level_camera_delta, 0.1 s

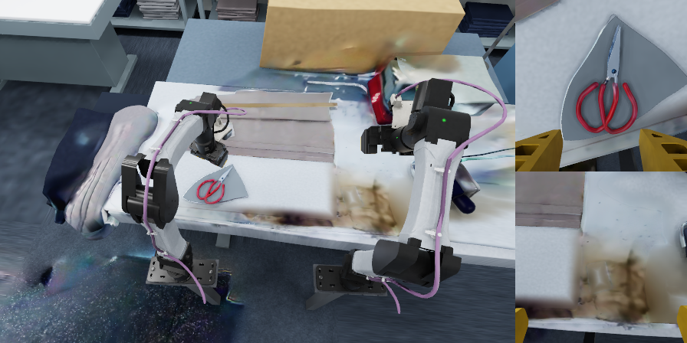R 331 610 430, 4 88 47, 100 -2 -4, 93. L -150 785 497, 3 100 7, 89 1 -46, 47. Camera 926, 0 87 50, 100 0 0

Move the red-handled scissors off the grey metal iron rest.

L513527502494509503495
